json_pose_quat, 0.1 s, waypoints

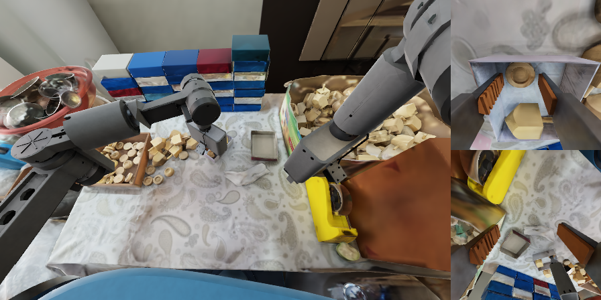R 383 -135 200, -1 0 -100, -64 77 1, 68. L 506 127 28, 0 0 -100, 51 86 0, 40. Base. Head 7 60. Camera 227 9 541, 49 11 -87, 13 -99 -5
{"right": {"position": [0.383, -0.135, 0.200], "rotation": [0.003, 0.338, -0.941, -0.003], "gripper": 0.068}, "left": {"position": [0.506, 0.127, 0.028], "rotation": [0.001, 0.263, 0.965, 0.000], "gripper": 0.040}, "base": [0.000, 0.000, 0.000], "head": [0.128, 1.048]}

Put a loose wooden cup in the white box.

{"right": {"position": [0.382, -0.135, 0.200], "rotation": [0.004, 0.342, -0.940, -0.005]}, "left": {"position": [0.506, 0.127, 0.049], "rotation": [0.000, 0.265, 0.964, -0.002]}, "base": [0.000, 0.000, 0.001], "head": [0.126, 1.046]}
